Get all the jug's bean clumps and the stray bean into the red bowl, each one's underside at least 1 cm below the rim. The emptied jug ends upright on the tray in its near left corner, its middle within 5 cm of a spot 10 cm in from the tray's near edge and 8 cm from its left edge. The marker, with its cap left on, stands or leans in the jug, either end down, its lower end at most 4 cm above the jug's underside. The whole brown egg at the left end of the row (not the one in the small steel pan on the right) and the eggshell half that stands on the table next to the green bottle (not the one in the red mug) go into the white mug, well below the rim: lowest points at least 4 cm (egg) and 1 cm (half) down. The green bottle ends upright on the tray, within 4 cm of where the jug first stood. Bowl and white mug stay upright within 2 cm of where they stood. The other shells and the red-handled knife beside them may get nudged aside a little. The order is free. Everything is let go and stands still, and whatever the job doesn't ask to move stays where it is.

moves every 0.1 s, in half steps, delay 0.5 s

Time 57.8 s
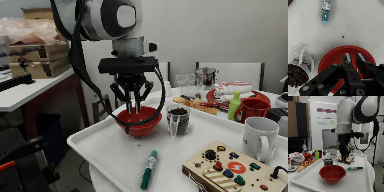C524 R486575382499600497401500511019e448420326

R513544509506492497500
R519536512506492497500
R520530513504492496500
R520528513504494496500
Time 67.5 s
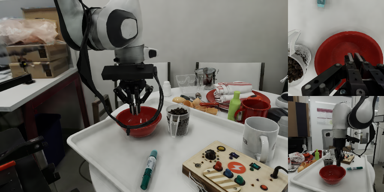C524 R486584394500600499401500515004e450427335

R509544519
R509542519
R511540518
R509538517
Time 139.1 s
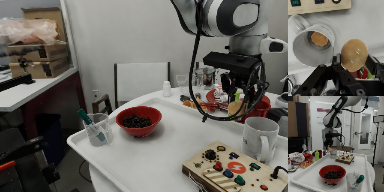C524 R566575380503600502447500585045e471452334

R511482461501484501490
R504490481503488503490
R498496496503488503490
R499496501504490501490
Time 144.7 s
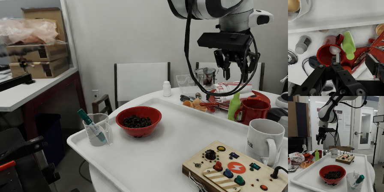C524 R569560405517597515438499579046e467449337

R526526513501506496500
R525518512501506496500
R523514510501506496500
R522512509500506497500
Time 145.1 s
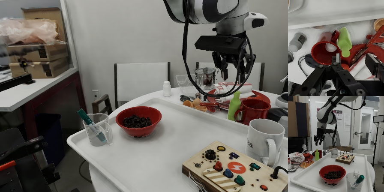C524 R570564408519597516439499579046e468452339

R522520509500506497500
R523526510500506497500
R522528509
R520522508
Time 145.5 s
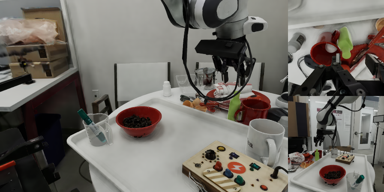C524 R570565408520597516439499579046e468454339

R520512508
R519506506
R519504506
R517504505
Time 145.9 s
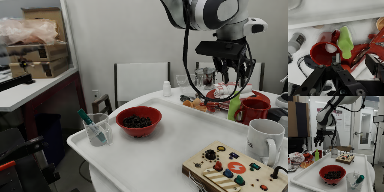C524 R571567409520597516440499580046e468455339

R513506504
R509506502
R504504501
hold
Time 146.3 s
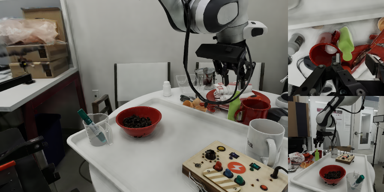C524 R572568409520597516441499580046e469457340

hold
hold
R499498499
R497498497
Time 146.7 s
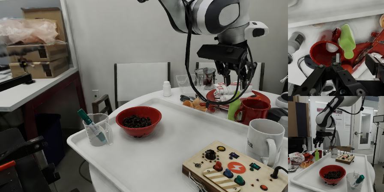C524 R573569410521596516441499581046e469458340

R497498497
R497498497
R497498497
R497498497
R497498497
R497498497
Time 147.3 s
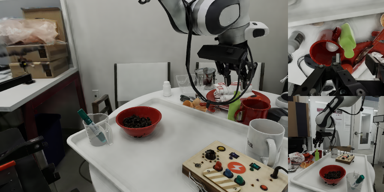C524 R574569410522596516441500581046e469459340

R496498499
R496498499
R496498499
R496498499
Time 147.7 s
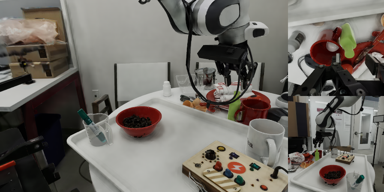C524 R573569410521596516441500581046e470459340

R497498497
R497498497
R503510497
R507520498
R508526500
R511530502
R513534504
R516534506
R519532509
R520530511
R523530510
R522524509
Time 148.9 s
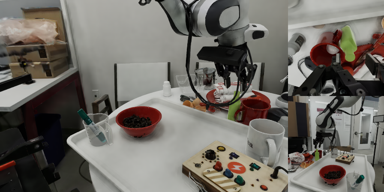C524 R573571409520597515441500581046e470460340

R522518509
R520514508
R519510506
R519510506503500497460
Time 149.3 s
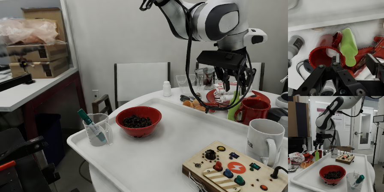C524 R573574409520597514441500581046e470463341

R517510505503500497460
R514512505503500500460
R510510504503500500466
R506506505503500500475
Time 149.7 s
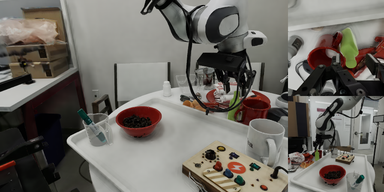C524 R573575410521597514441500581046e470464341

R499504504501500501481
R496504502501500501482
R494504500500500500482
R494504500
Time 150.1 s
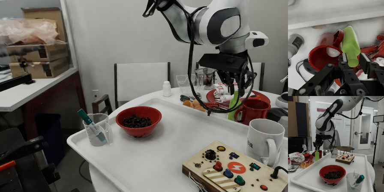C524 R576576410522596515441501581019e471466341

R494504500
R494504500
R494504500
R494504500
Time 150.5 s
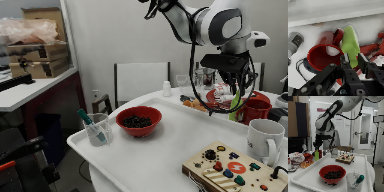C524 R576576411522596516441500581018e471466341

R494504500
R494504500
R496504499
R496504499
R496504499
R496504499
R496504499
R489482503
R481458509
R476432511
R476406511
R462402497
R445410479
R421434462
R406452451
R396464447
R392470443
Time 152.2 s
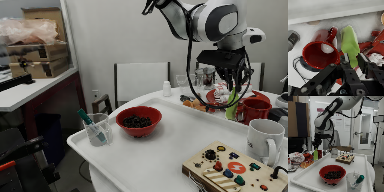C524 R573569414522596517441499581018e469461341

R390470442
R392468441
R420464448
R423464448
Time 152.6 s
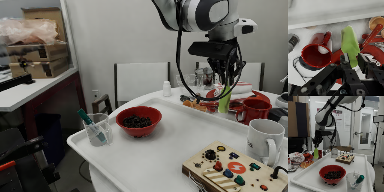C524 R561567412521596516441499581018e464449341

R424466446
R417470445
R436470454
R432470453
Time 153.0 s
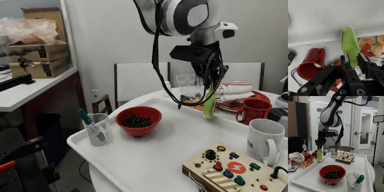C524 R548568408520597516441499581018e459441340

R429470453
R427472452
R429474453
R437474456
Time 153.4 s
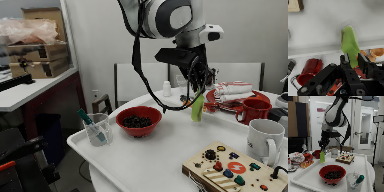C524 R537569403520597516441499581018e455435339

R456472462
R478482468
R495488476
R506494481
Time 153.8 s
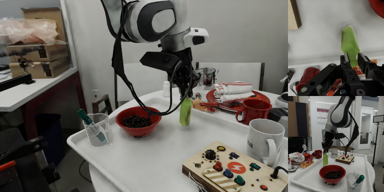C524 R525571399520597515441499580018e451430338

R511496485
R512494490
R515496492
R515500492
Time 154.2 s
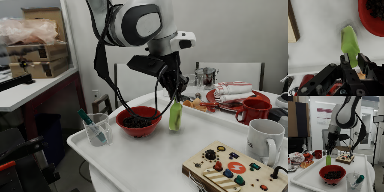C524 R519572397520597515441500580018e448428338

R517502494
R517504497
R517500497
R515500495
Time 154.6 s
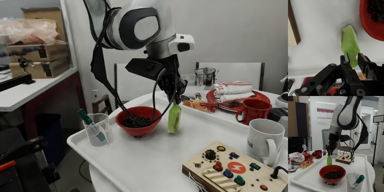C524 R518574396520597515441500580018e449429338

R515500495
R515500495
R515500495
R514500494501502499530
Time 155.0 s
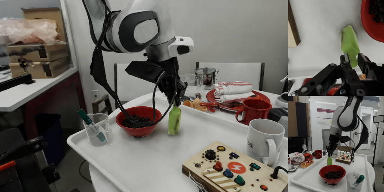C524 R518575396521597515441500580018e449429339

R512500492500502500530
R510500495500500500529
R507496501500500500521
R505490507501498499512
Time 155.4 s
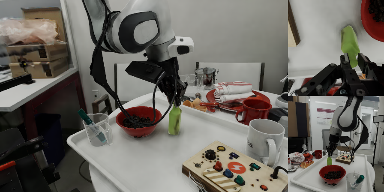C524 R519575396521596516441500581018e449430339

R502488507
R499490504
R497492503
R497494500
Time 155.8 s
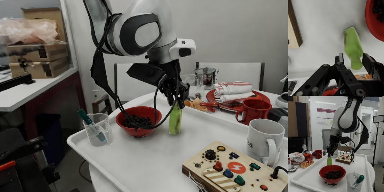C524 R520576394522597515442500581047e450430339

R496494499
R497494497
R497494497
R497494497
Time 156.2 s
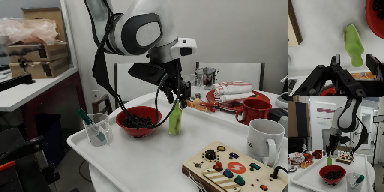C524 R521576395522596516442500581048e450430339

R497496497
R496498496
R496500496
R494500495
R496500496
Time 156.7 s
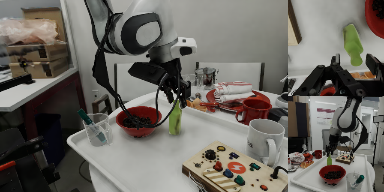C524 R521575395522596516441500581048e450430339

R497500497
hold
hold
hold
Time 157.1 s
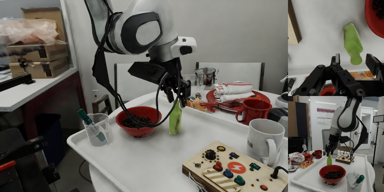C524 R521575395522596516441500581048e450430338

hold
R497482497
R493466493
R484436488500500500514
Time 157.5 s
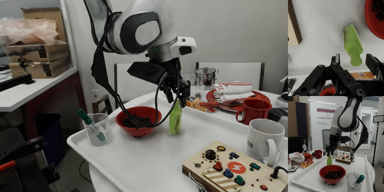C524 R520575395522596516441500581048e449429338

R477412481499500501514
R468392473497500503531
R463380469497500503522
R469410471497500503520
R475444477497502503513
R484478482
R492500488
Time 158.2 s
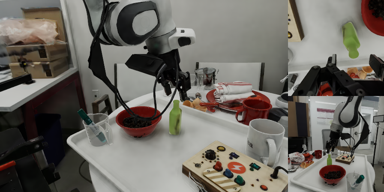C524 R519565394522596517441500581062e445423334

R498508493
R501506499
R504504501
R504502504
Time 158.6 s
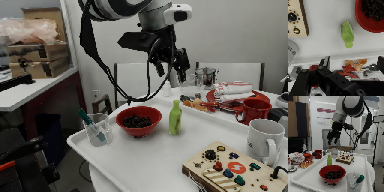C524 R516553391521596517440499580082e439415327

R504502504
R504502504
R506502505
R506502505
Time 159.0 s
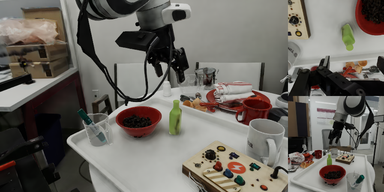C524 R515554390521596516441500580082e438415326

R504502504
R504504501
R503504500
hold
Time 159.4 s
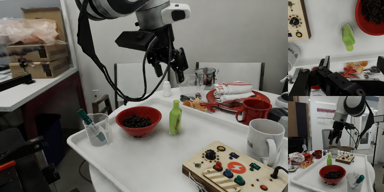C524 R515553390521596516441500581082e438415327

hold
hold
hold
hold
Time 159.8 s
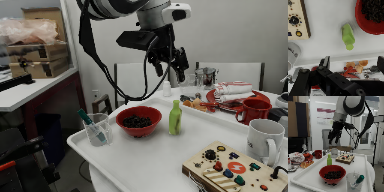C524 R515554391521597516442500581082e438415327

hold
hold
hold
hold
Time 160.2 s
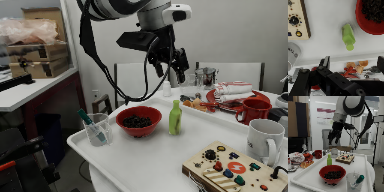C524 R515554391521597515441500581082e439415327

hold
hold
hold
hold
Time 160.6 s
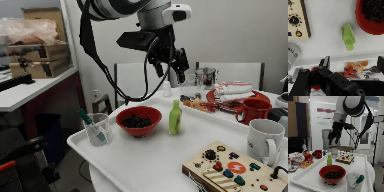C524 R515554391521597515441500581082e439415327

hold
hold
hold
hold
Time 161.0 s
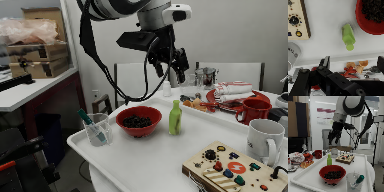C524 R515554391521597515441500581082e439415327

done
